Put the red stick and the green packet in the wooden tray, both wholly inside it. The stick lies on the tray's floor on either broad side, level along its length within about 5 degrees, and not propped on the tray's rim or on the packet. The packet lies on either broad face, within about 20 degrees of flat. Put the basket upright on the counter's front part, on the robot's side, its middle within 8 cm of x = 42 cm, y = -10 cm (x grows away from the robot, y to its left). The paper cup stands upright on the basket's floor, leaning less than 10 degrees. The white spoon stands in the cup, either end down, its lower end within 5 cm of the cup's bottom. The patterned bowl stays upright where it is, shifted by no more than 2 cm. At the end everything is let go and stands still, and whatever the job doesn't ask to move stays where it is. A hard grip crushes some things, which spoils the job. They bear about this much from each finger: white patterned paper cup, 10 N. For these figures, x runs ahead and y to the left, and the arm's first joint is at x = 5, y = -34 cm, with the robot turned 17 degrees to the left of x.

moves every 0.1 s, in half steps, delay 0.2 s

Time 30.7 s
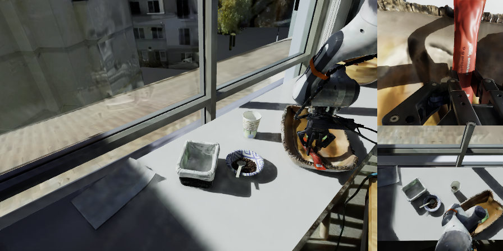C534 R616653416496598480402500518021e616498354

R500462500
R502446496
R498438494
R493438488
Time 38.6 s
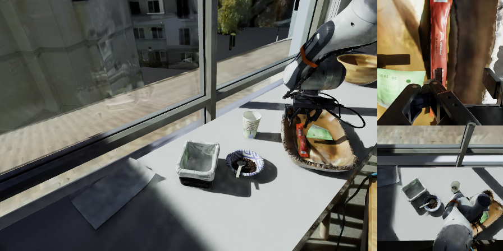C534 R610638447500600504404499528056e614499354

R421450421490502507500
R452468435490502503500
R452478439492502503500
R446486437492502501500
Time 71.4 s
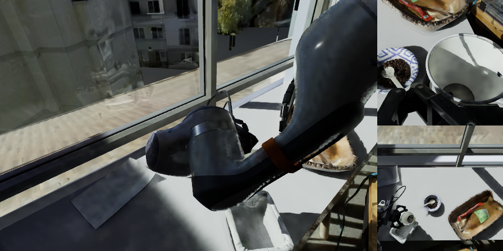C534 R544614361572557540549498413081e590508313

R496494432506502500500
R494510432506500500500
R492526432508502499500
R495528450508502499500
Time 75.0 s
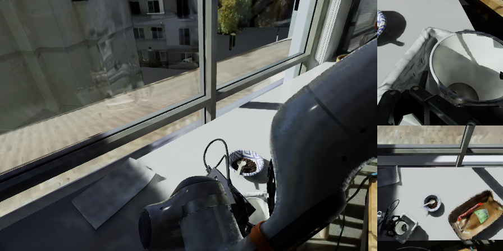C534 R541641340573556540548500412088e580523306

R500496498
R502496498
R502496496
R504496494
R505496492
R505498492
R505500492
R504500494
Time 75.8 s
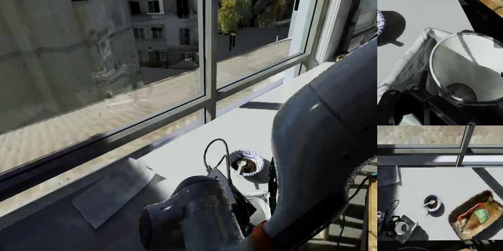C534 R541640339573556540548499412088e580523306

R504500496
hold
hold
hold
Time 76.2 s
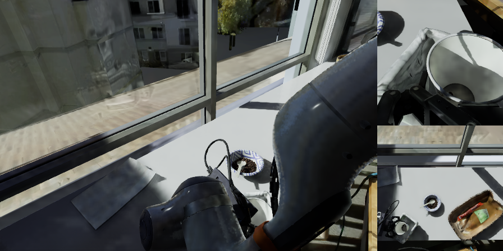C534 R542640338573556540548499412088e580522306

R496498496
R492496493
R477490485
R465484478
R448464469500496502500
R436446464500494500500
R432424474496488500460
R433410488492480503460
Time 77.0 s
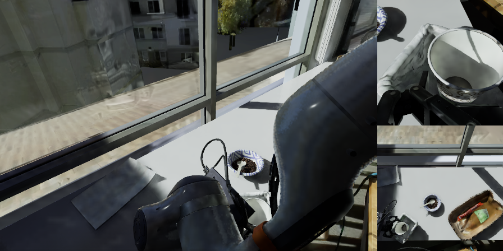C534 R537638336571558540549500413088e581522305

R448410529486472505460
R466412562484466507465
R489438585482464507475
R508464598479464509484
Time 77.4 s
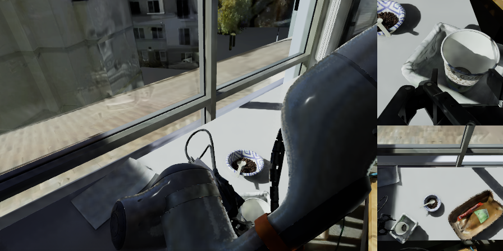C534 R527627336563563545558500418061e583518306

R522484593480466507493
R532502590480466507500
R536512588481464509500
R537516580480466507500
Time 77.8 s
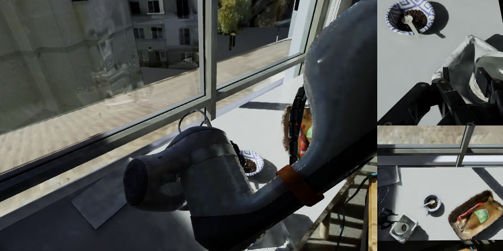C534 R525620349551570550570499429040e591508311

R539518582481466509500
R539520584481466509500
R535518580481468509500
R535520582481468509500
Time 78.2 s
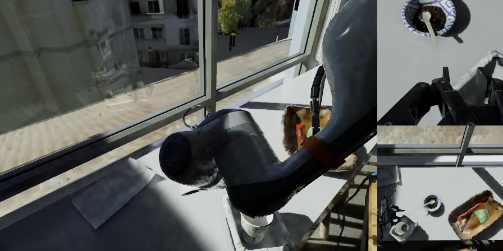C534 R528623362538577551581499441040e599501317

R533524584483466509500
R531522574484470507500
R529532570486476505500
R522538563490480503500
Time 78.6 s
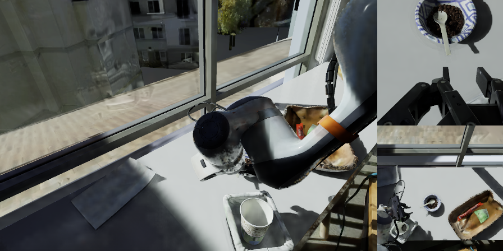C534 R532627374525583550589500454040e605496323

R516540559492482503500
R511528543496488500500
R504530538498492498500
R500530534500494496500
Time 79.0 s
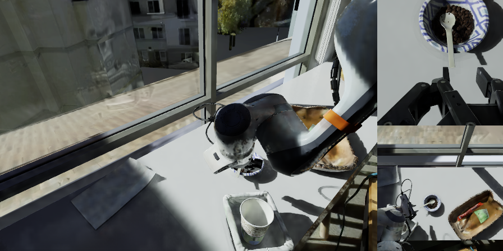C534 R536633381518587547593501462040e607495326

R496532536502494496500
R498532538502494496500
R498530538502494496500
R496526536502496496500
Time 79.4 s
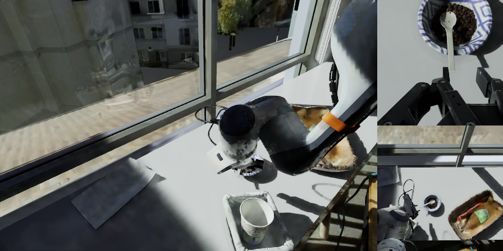C534 R537636383516587546593502464040e606496327

R496524536502496496500
R496522534502496496500
R494522536504496496500
R494518534504496496500
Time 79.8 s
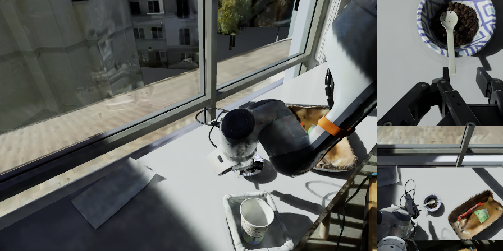C534 R538639384516587546593501464040e604497328

R492514533504496496500e479516511
R492508531e483514511
R490506529
R488504527
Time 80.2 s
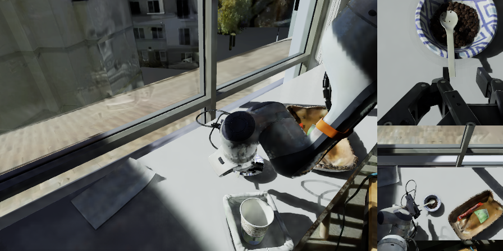C534 R539641385516587546594501465040e603498328

R488504525
R487504521
R493506514
R497506508
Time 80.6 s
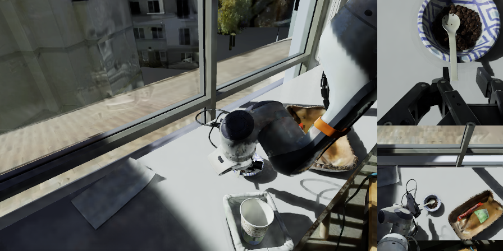C534 R538641387516587546594501465040e602498329

R498502504
hold
hold
R504496498
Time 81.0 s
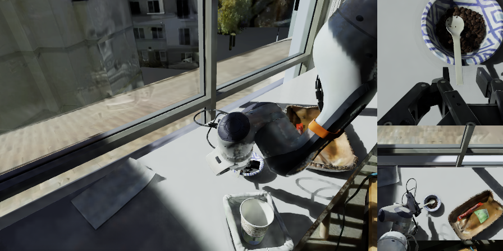C534 R537642389517586547594501466040e600500329

R504496498
R504496498
R504496498
R504496498
R504496498
R504496498
R504496498
R504496498
R504496498
R504498498
R504500498
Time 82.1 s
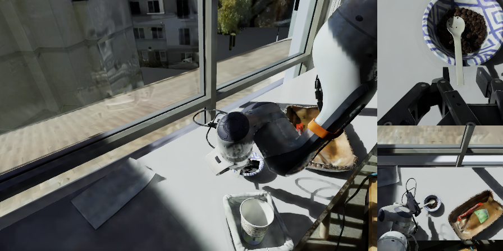C534 R537642389517586547594500466040e600500329

R504500496
R504502496
R504502498
hold
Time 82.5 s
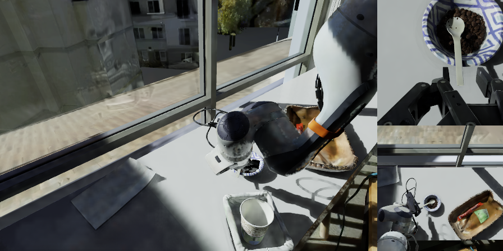C534 R537642389517586548594500466040e601500329

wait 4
R500506500
R500512500
R500526502
R500540504
R496552504
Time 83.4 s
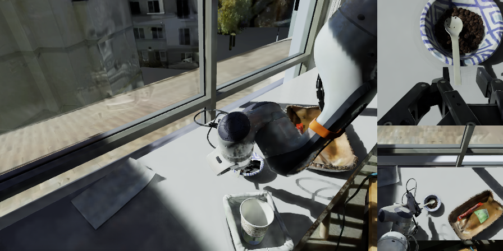C534 R538642389517586547594500466040e600500329

R492564505
R488560505
R486554505
R482538507502502504484
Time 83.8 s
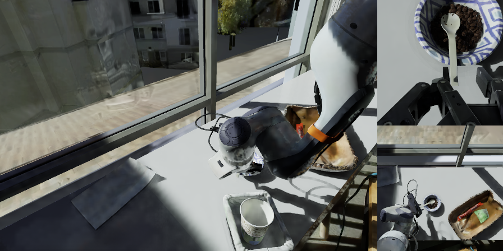C534 R540646388519586547594498466040e598501329

R479526509502502506484
R477520510502502506487
R478516507502502506500
R478516507502502506500
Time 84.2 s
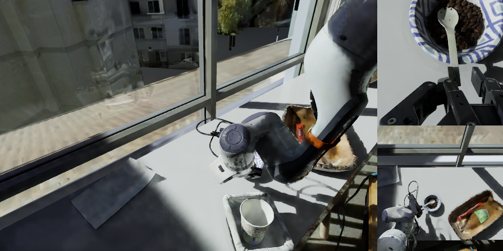C534 R540650388519586546594497466026e596503329

R480518507500502506500
R482516507
R488514507
R494508502502500502476
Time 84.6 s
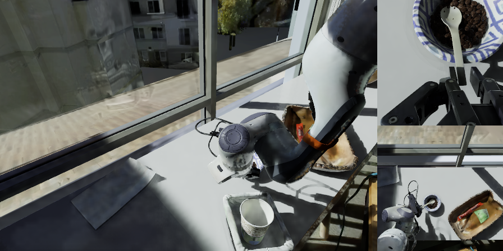C534 R539651389518587546594499465024e595504329

R496502500502500500476
R498496498500498500479
R500494500500498500489
R502494500500498500490
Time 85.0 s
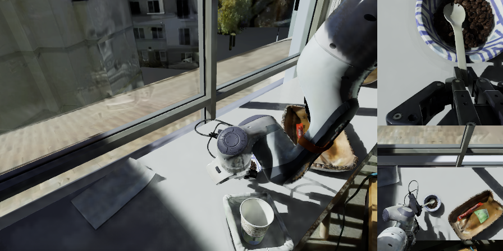C534 R538653389518587547594500465012e593506329

R504494500500498500490
R504486500500498500490
R504476500
R504448500
R506422502
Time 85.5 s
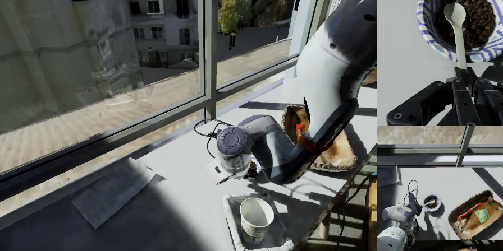C534 R537653389517587547594500465011e593506329

R517388511
R525364518
R536358524
R542362527
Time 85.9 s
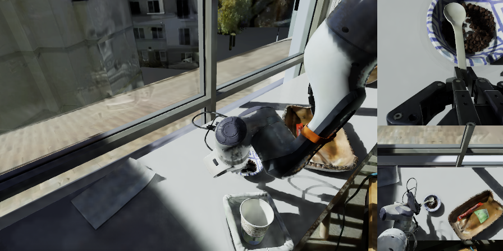C534 R535644391515586548594502465011e598501330

R543392519496500494490
R541422511496500494490
R536458500496500494490
R532482494496500494490
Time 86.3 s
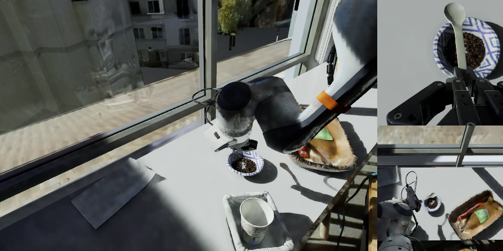C534 R536626396515586549594503465011e610494331

R527496490495500492490
R526500492495500492490
R524498492495498492490
R522498493496500494490
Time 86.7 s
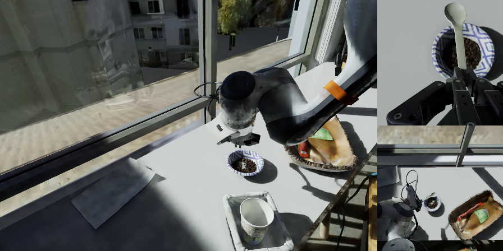C534 R537621397515586548594503465011e615492331

R518498493496500496490
R512496493
R508496494
R504498496
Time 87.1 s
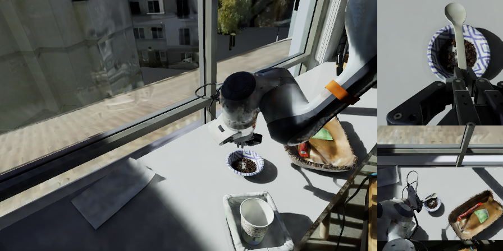C534 R539621397517586548594501466011e615492331

hold
hold
hold
R496502498
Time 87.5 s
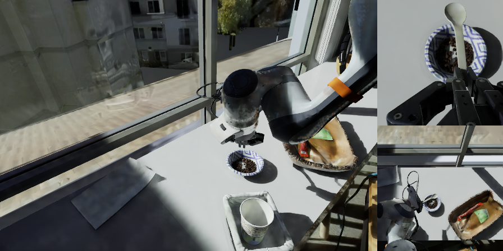C534 R540621396517587547594500465011e617491331

R496500500
hold
hold
hold
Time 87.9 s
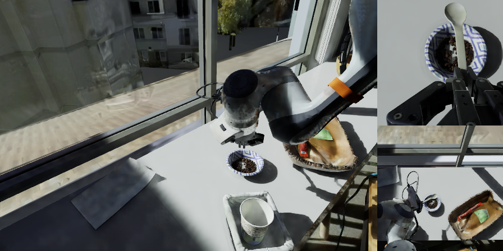C534 R540621396517587547594500466011e617491331

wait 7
R497494490496500500490
R497488478492500503490
R495470448482500505490
R493452424473498510490
R495432394461498515490
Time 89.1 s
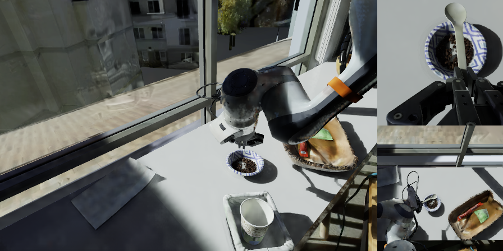C534 R540620394517588545594500465011e618491331

R498418374455498517490
R506422375455498517490
R513430385459496517490
R516444399463496516490
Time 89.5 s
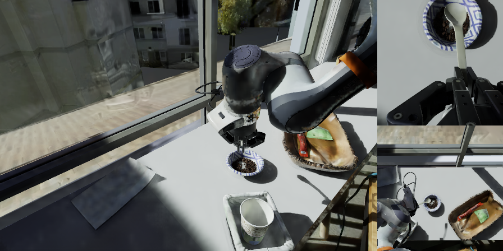C534 R536614383512595530593500464011e624488331

R516452405463496514490
R516458405463498514490
R515462415467498514490
R513466415465498514490
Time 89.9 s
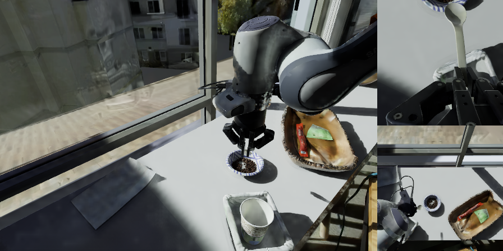C534 R536604365503600507593500464011e637486331

R514466411461498517490
R513472425467498514490
R515474423465498514490
R515476417461498517490
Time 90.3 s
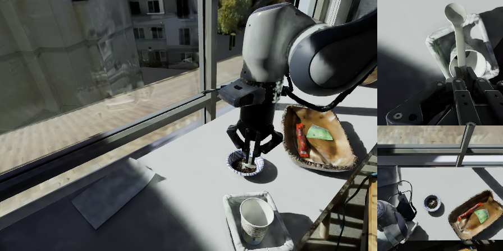C534 R535599352496599488593499464011e644485332

R514482431467498514490
R516490431467498514490
R514498429465500516490
R512524435467500516490
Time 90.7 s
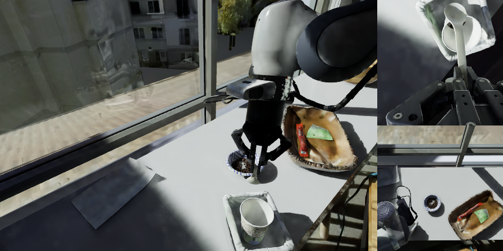C534 R535595340490595470593499464011e649485334

R509548449473500514490
R506574476485500511490
R502594496495502508490
R499592510
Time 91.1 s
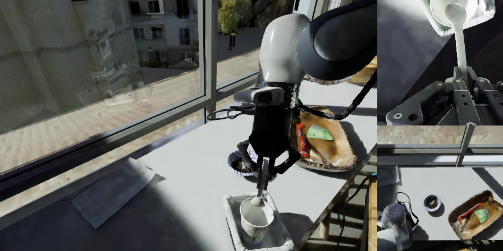C534 R536598329485587453594497465011e650486336

R497592516506502504490
R497582518508500501490
R497574518508500501490
R499564520508500501490
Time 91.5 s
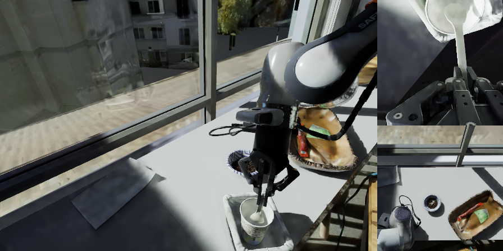C534 R537609327483585450593498464011e643486335

R499554520506500502490
R501546520506502502490
R501538520506502502490
R499534518508502501490
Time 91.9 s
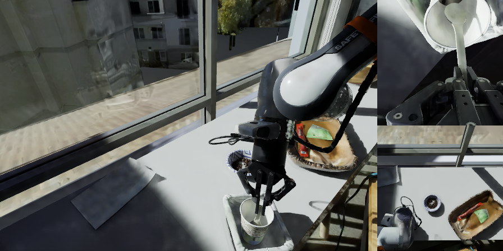C534 R537617327483585450594498465011e636486333

R501532518508500503490
R499526516506500504490
R501526518506500502490
R503526518506502502490
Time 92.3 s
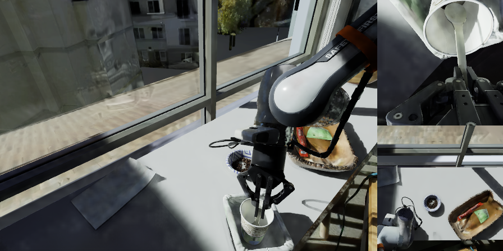C534 R537620328483585450594498465011e633486332

R503522518506502502490
R501520518506502502490
R501516518508502501530
R501514518508502501530
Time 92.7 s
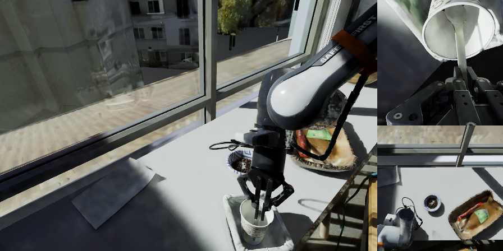C534 R537622328483585450594498465011e631487331

R501512516506500502528
R501512516506500502520
R503510514506500502511
R503508510
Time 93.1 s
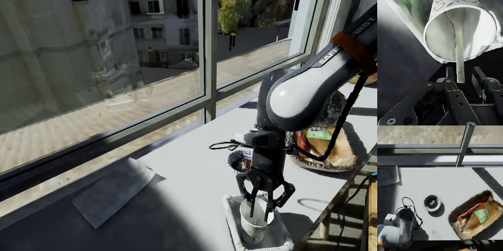C534 R537623328483585451593499464034e631487331

R504506504
R504502500
hold
hold
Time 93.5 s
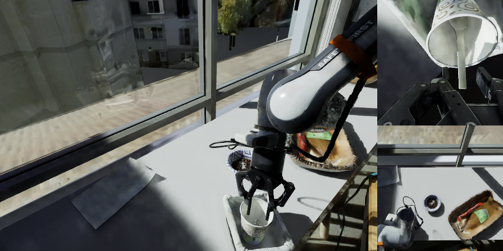C534 R537624330482586453593500464041e630487331

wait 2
R502488506502500500500
R505478512504500498500
R512450527512500495500
R517426539519502491500
R522398555527506490540
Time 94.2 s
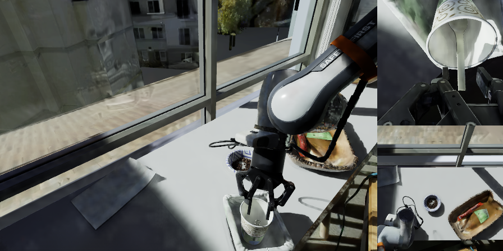C534 R538624330483587454594500465041e630487331

R526380562531506490540
R532382560531506488540
R538392560531506486535
R533418550525508486526
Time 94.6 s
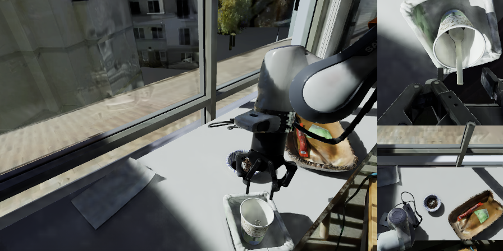C534 R539612339488594469594501467057e643486334

R527442540521508487518
R522466529513506489509
R517482519509506489500
R513490515505506490500
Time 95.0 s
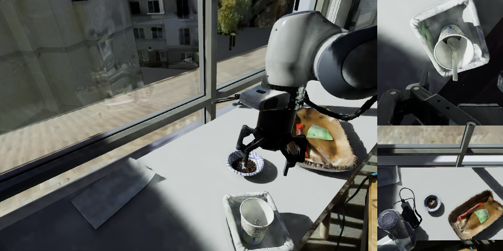C534 R542601344490597480594503466088e654486335

R513492513505506492500
R511490515503506492500
R511490515503506492500
R509492511504504494500
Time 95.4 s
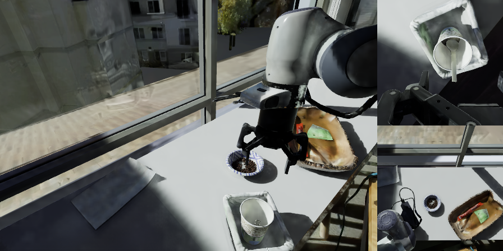C534 R543600345491598482594503466088e655486335

R505494508
R502498504
hold
hold
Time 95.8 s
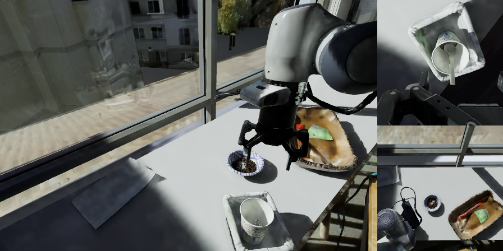C534 R544599347494598484593500464088e655486334

hold
hold
hold
hold
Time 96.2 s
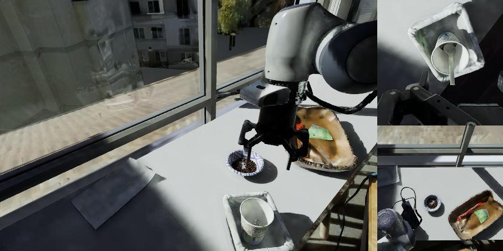C534 R544599347494598484593500464088e655486334

hold
hold
hold
hold
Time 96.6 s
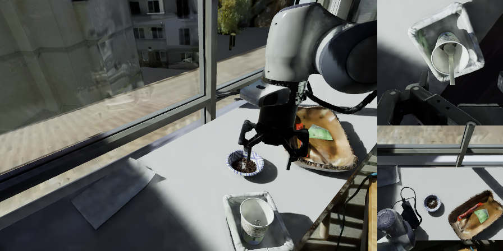C534 R544599347494598484593500464088e655486334

hold
hold
hold
